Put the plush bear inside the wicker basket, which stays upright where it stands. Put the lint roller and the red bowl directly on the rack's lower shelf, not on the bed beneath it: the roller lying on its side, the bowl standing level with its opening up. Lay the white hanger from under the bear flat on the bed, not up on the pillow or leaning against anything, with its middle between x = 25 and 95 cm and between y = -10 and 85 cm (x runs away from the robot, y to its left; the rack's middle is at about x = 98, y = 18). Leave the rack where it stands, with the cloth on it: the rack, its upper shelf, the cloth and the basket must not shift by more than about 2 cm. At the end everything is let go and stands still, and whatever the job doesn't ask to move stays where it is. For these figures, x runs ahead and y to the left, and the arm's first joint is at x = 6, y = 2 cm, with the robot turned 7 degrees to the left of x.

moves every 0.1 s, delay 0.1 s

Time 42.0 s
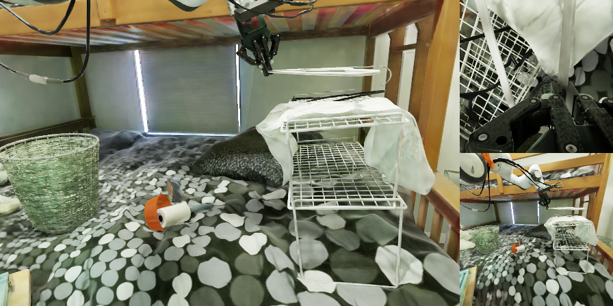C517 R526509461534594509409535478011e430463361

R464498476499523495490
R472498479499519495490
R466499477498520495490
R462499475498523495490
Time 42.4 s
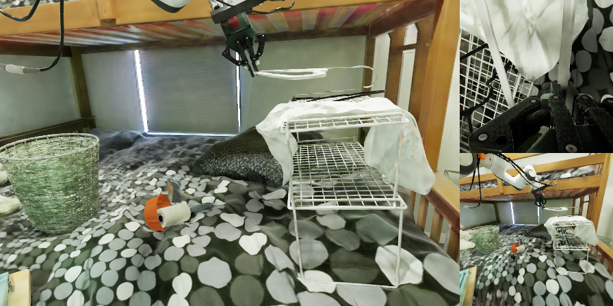C517 R517510458536593503407536495011e423457358

R470499478498518496490
R468501478498520496490
R466504477497523496490
R464512477497526495490
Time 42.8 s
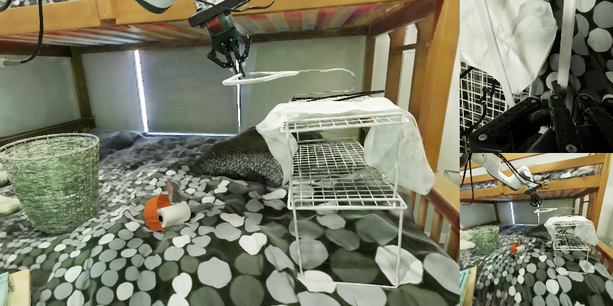C517 R508510455536593497407536510011e419453356

R462519480497527495490
R467528483498526495490
R473534485498525495490
R482531487498521494490
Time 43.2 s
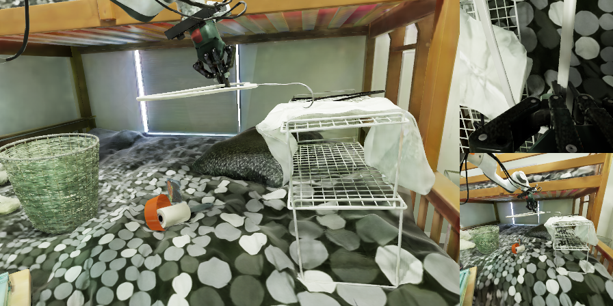C517 R496518451533593485414537535011e415452356

R489533491498518494490
R494537495498516495490
R497542499499515495490
R501533501499511495490
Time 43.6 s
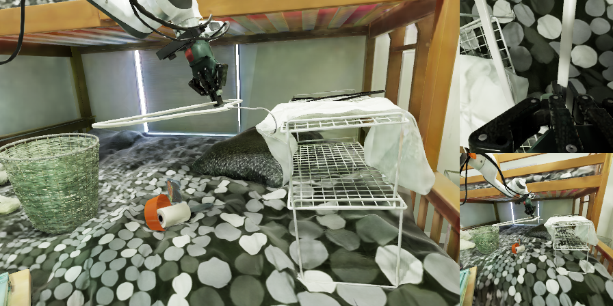C517 R491529448531592477422538549011e415453358

R502534504499510495490
R503536507500510495490
R503541508501511495490
R504533508501508495490
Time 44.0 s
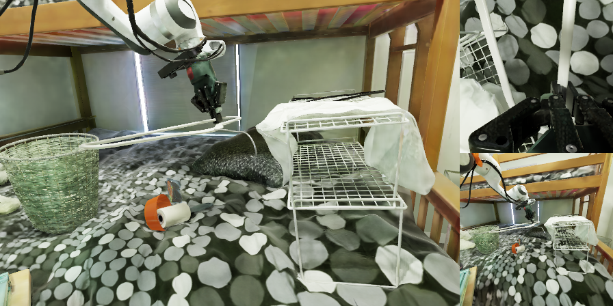C517 R490541448528592472428539557011e417456362

R504536508500507495490
R504537508500507495490
R503542508501508495490
R504533508501506495490
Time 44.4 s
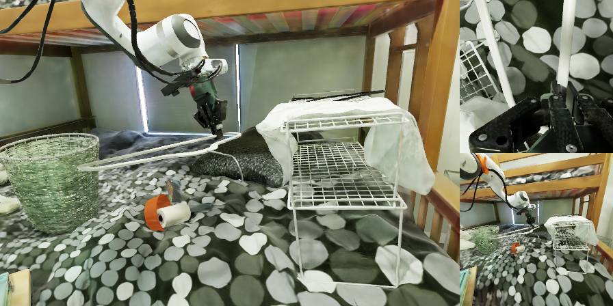C517 R490553449526592469433540563011e420460366

R504535507501505495490
R504537507501505495490
R504542507501505495490
R503534506500504495490
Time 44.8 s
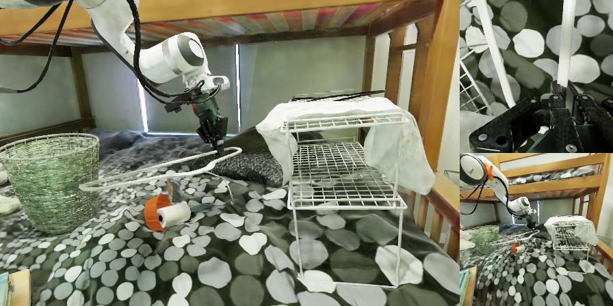C517 R490565450525592468437540567011e422464369

R503536505500503495490
R503538505501502495490
R504542506501502496490
R503533505501501496490
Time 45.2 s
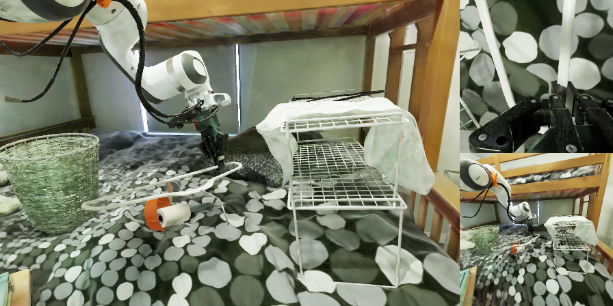C517 R490576450524591467440541569011e424468373

R503535504501501496490
R503537505501501496490
R503535505501501496490
R503540505501500496490
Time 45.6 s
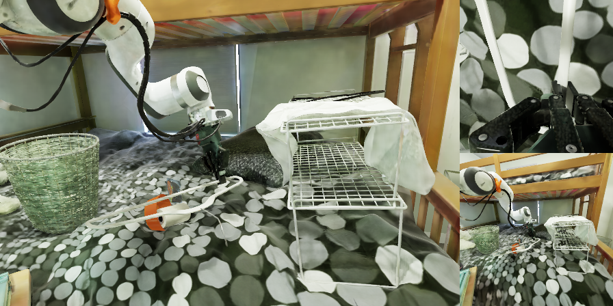C517 R490588450523591466441541570011e427473376

R503543505501500496490
R503542506501500496490
R503539506501500496490
R504527507501500496490
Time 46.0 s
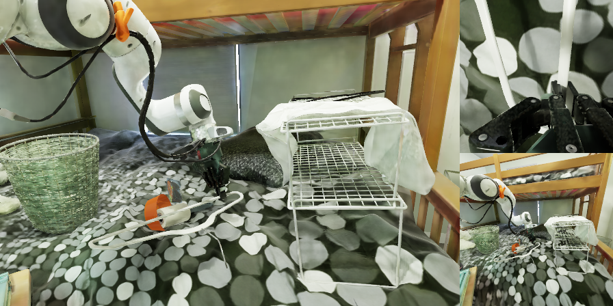C517 R490601449523591466442541570011e429478379

R504521508501500495490
R504517509501500495490
R504514509501499496490
R504514509501499496490
